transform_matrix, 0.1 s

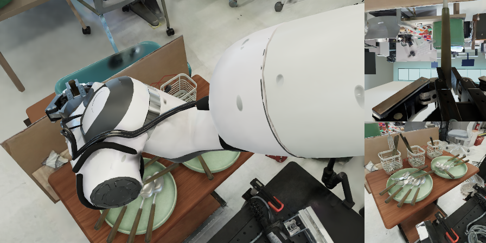R 717 162 306, 91 -19 -35, 21 98 -1, 15. Camera 236 252 822, 42 -35 -84, -64 -77 0
matrix: -0.348 0.205 0.915 0.717 0.065 0.979 -0.195 0.162 -0.935 -0.008 -0.353 0.306; gripper: 0.015

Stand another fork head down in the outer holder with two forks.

matrix: -0.346 0.208 0.915 0.722 0.067 0.978 -0.197 0.167 -0.936 -0.007 -0.352 0.274; gripper: 0.000
